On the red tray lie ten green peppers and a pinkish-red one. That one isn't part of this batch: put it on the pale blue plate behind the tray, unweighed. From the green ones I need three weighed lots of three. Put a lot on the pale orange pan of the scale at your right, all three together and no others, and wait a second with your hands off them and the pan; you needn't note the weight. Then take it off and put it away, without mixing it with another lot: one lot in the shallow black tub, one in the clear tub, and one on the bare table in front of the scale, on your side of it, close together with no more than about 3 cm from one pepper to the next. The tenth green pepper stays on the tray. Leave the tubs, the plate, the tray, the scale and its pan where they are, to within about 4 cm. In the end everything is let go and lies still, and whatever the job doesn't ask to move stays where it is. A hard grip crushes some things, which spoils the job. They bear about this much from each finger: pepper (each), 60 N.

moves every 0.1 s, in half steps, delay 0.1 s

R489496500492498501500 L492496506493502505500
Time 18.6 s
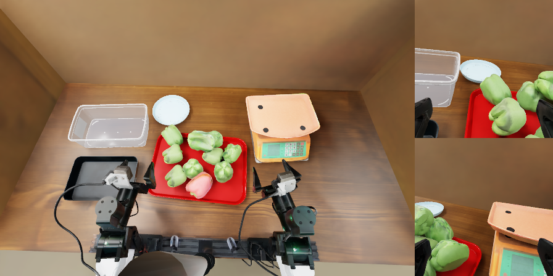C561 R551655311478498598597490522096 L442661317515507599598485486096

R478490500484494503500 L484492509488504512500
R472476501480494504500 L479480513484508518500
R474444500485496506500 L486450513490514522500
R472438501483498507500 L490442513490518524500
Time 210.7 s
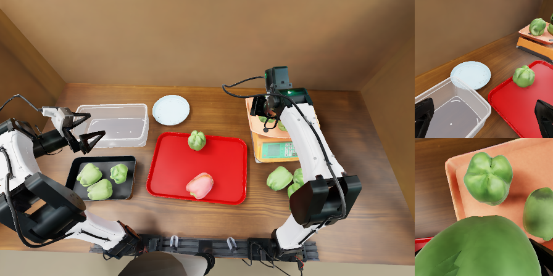C561 R558653362514586549594504466072 L411636341570529565569498427093

R534582499494564507500
R527568502494542500500
R523548503497528497500
R521526508500518496500
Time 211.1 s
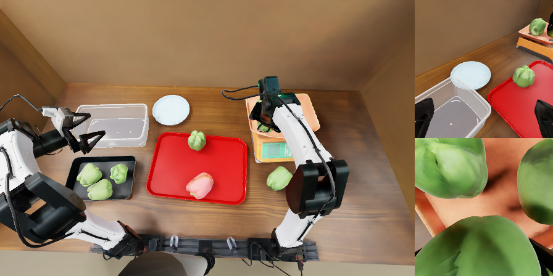C561 R560669360520591535584502445072 L411636341570529565569498427093

R520516511500512494500
R521510513501510493500
R520512511500508494500
R519512509500508496500
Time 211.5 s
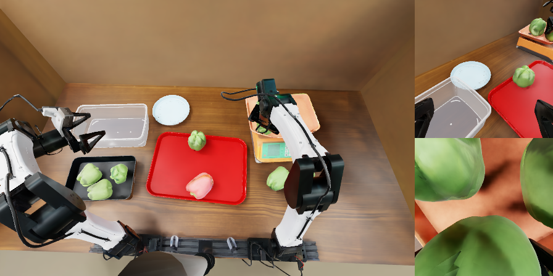C561 R560671361522592534583501444072 L411636341570529565569498427093

R516508506500508496500
R515506505500508496500
R514504503501508497500
R514504503501508497500
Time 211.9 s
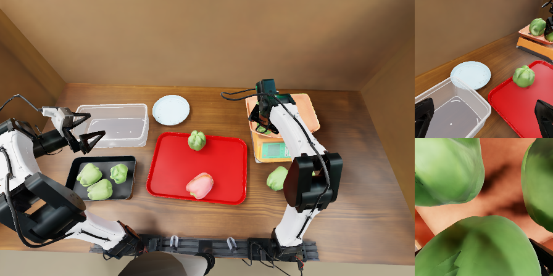C561 R561672362522592534583501444072 L411636341570529565569498427093

R514504503501508497500
R513502501501506497500
R511502500
R509500501
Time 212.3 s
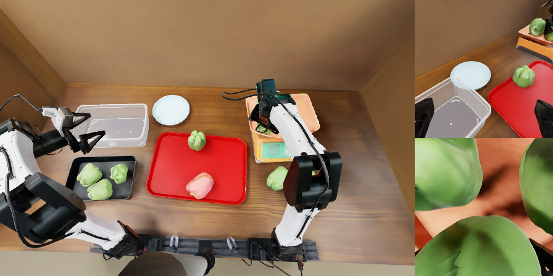C561 R561673362523591534581501442072 L411636341570529565569498427093

R508500499
R506498500
R506498500
R504498498
R504498498
R504498498
R504498498
hold
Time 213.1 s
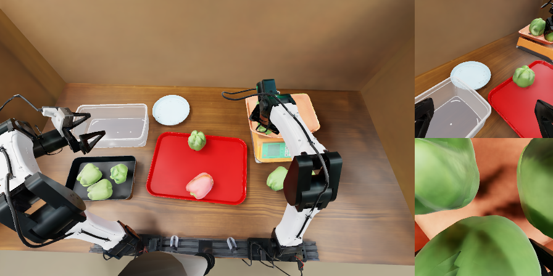C561 R562673362524591533581500441072 L411636341570529565569498427093

hold
hold
hold
R500498500500500500524
R500498500500500500524
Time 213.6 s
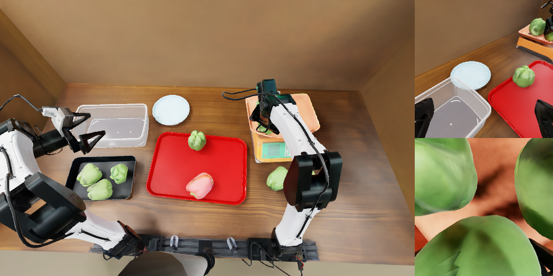C561 R563673362525591533580500441082 L411636341570529565569498427093

R496498500500498500514
R492498501
R489498500
R490498502
R490478498505498502500 L523502499496502502500
R491456495510498502500 L548502495493502503500
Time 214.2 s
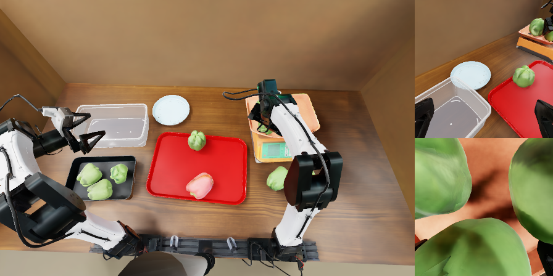C561 R564673362526591533580499440095 L411636342570529565569499427093

R493420494520498502500 L580502494484504503500
R494382496531498502500 L597502494475502502500
R498340486538492503500 L622506501465500504500
R504320474539484505500 L639516504456496503500
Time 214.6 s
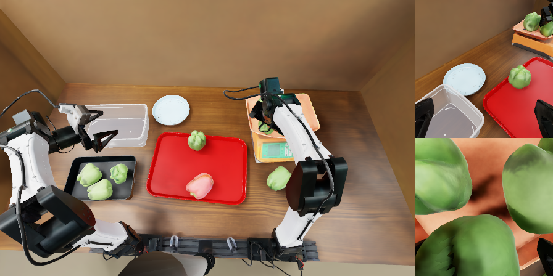C561 R564663360525588540580504441095 L427635342571535561563504423093

R523332442535476507500 L649520509452492505500
R540348420532468508500 L645526510450484506500
R559390388524466505500 L640530512454478509500
R561432372515460500500 L638532513457476512500
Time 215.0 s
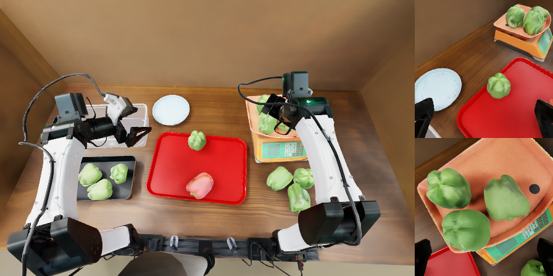C561 R572640348520581555585513450095 L457634344572548550558497419093

R558464369509458496500 L633530517464472513500
R554474371510454493500 L631526523472470516500
R549474370516454491500 L631518532479468518500
R545472370519452490500 L633512542485468517500
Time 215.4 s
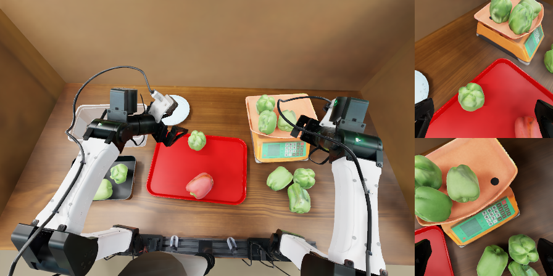C561 R588637324516580558590511459095 L485638342568560543560490420093

R538470375522452484500 L634506545492466517500
R535468387526450480500 L635504547497466514500
R533468414528450479500 L638500548503466512500
R537466439531452476500 L640498549506468508500
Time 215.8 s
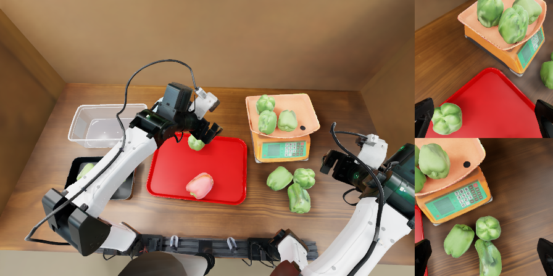C561 R600636299515577562594509466095 L512640345560567544565491424093

R522464460531456476500 L638500550508470508500
R514460470530460474500 L636504549509470505500
R501456491527468476500 L614512543509472505500
R498454510522474475500 L594518538509476505500
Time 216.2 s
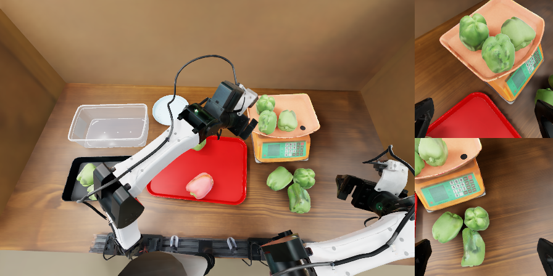C561 R605637289510572569597508479095 L538640348556566549569495428093

R494456518518482481500 L575526533507478506500
R495460515516490487500 L567532530509480505500
R497462512515494489500 L553544523507482506500
R497462512514494492500 L542552517505484507500
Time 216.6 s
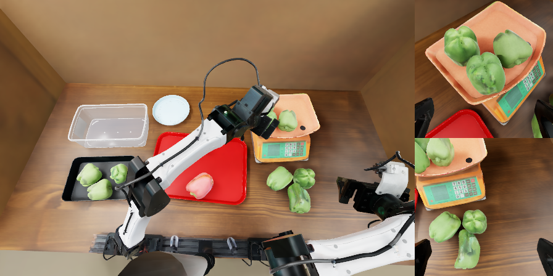C561 R605636290509569572599503485095 L551645350552567553573498432093

R498468510512496493500 L523534518504486505500
R496480506509498496500 L510514519505488502500
R497492503 L502498521506490500500
R498494501 L501496517506492500500
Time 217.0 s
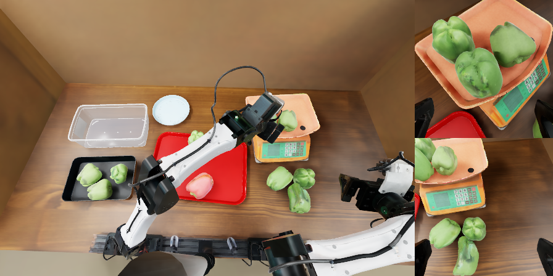C561 R604632291509565576599501487095 L554650350549568554574499433093

L501498517506492500500
L501500517506492500500
L501502513504494500500
L501506508
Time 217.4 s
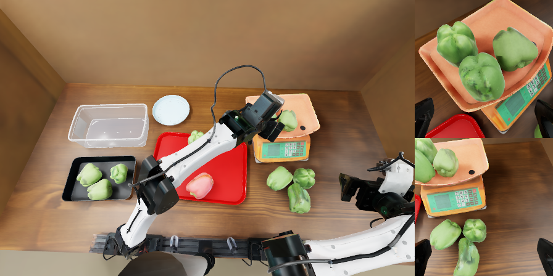C561 R604632292509564576599501487095 L553649352548566557576500435093

L502506504
L501504502
hold
hold
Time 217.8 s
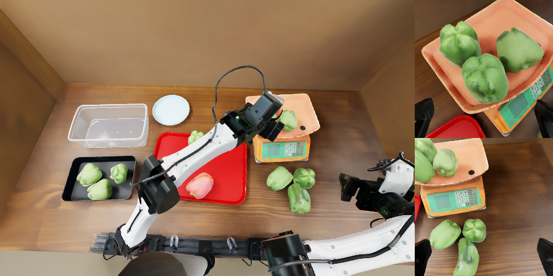C561 R604631292509564576599501487095 L553650353547566558577501436093

hold
hold
hold
hold
hold
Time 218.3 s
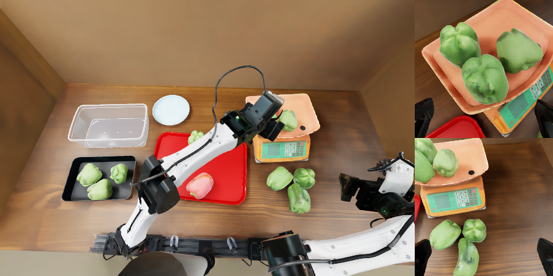C561 R604631292509564576599501487095 L554650353548566558577501436093

hold
hold
hold
hold
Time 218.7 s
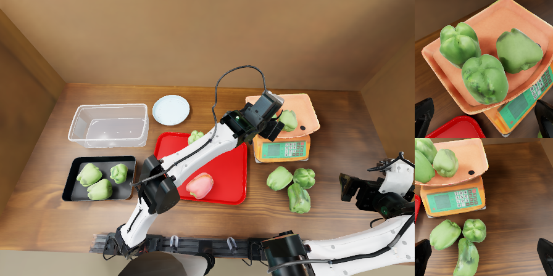C561 R604631292509564576599501487095 L554650353548566558577501436093

hold
hold
hold
L511520511
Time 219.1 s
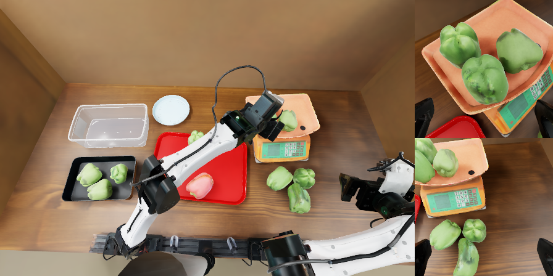C561 R604631291509564576599501487095 L554649353548566558577501436093

L521540524
L528564536
L531580541
L529576544
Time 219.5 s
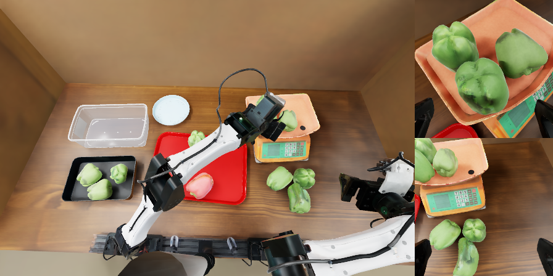C561 R604632291509564576599501487095 L558658356547566558577501436093

L527564543
L522550541
L515544541
L507534538
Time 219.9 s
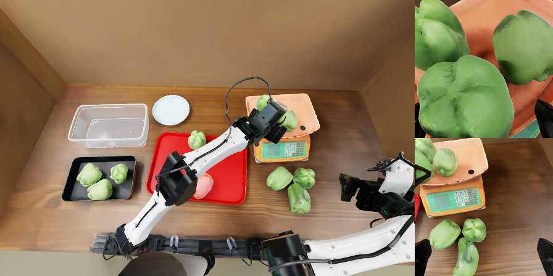C561 R604632291509564576599501487095 L564669360548567557576501436093

L501530534
L496520526
L494506522
L491498519
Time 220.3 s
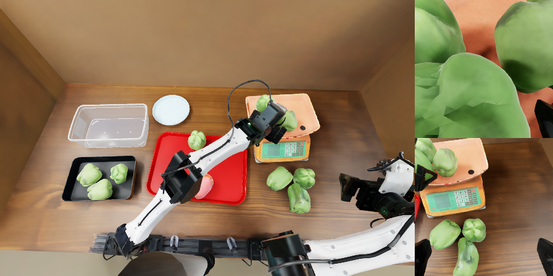C561 R604632291509564576599501487095 L565673362548567557576501435093

L491498519
L491500519
L489500520
L490500517
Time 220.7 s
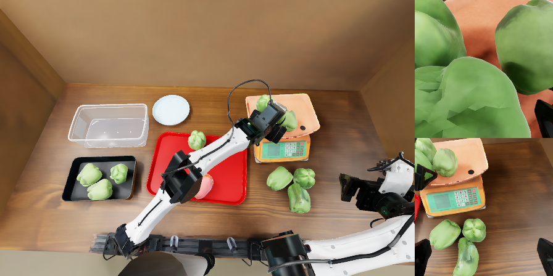C561 R604632291509564576599501487095 L565672363548566558576501435093

L493502509
L499504503
L504504498
L503502497
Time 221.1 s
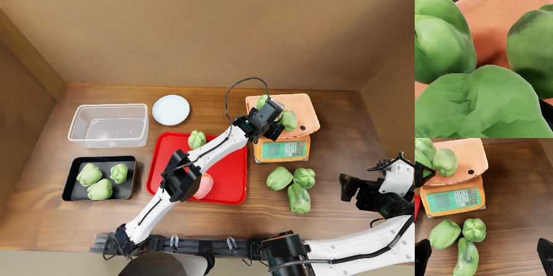C561 R604632291509564576599501487095 L564673365548566558577501436093

hold
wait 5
L501498497498500501494
L499500498498500501494
L503498501499500498488
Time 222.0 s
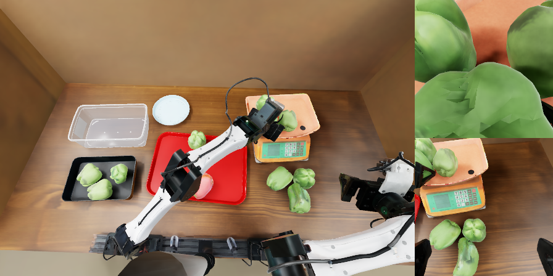C561 R604632291509564576599501487095 L564672364547567558577501436089

L500502500500500500488
L500502500500500500488
L500502500500500500488
L499502503500498500488
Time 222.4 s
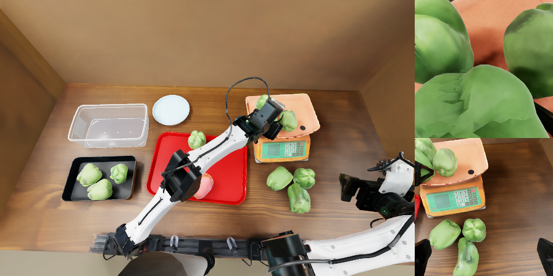C561 R604632291509564576599501487095 L564672364548567557576500435074

L499502503500498500488
L499502503500498500494
L499502503500498500494
L499484503503498497494
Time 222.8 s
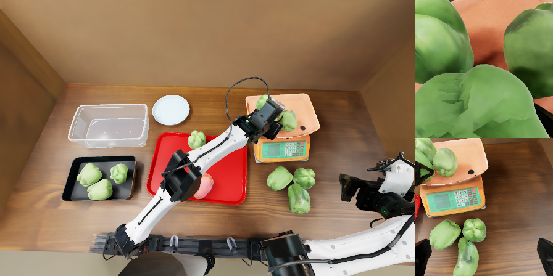C561 R604632291509564576599501487095 L564672364548567557576500435073

L499464503505498496504
L496430502509498492500
L497396503512498486500
L473358503515494485500
L449324502518488481500
L423328502517484484500
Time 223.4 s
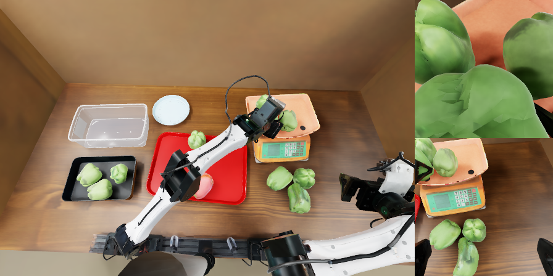C561 R604632291509564576599501487095 L563667364549565558577501436073

L400340505516482487500
L373376513511480491500
L355414516507478497500
L333440512504476500500
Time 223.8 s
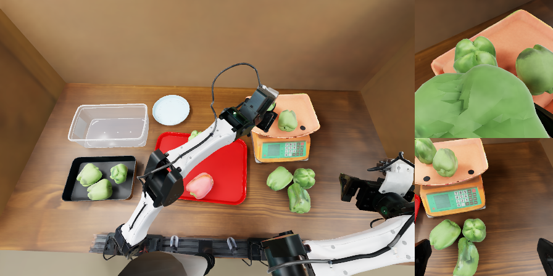C561 R604632291509564576599501487095 L547652365545562564581501442073

L323448508504476500500
L315444504505478502500
L314438503507478501500
L316440502507480501500
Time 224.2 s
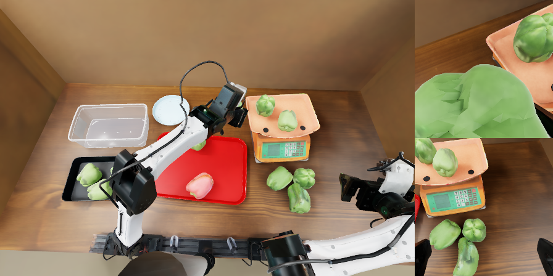C561 R604632291509564576599501487095 L519652368533565568589503454073

L321448498508482503500
L325456496506486504500
L327462493504488505500
L329462490504488505500
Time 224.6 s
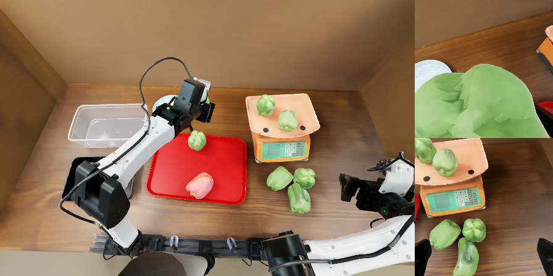C561 R604632291509564576599501487095 L488649371521566572594506467073

L331466487503488507500
L333468486501490508500
L335472485500490511500
L337474484498490512500
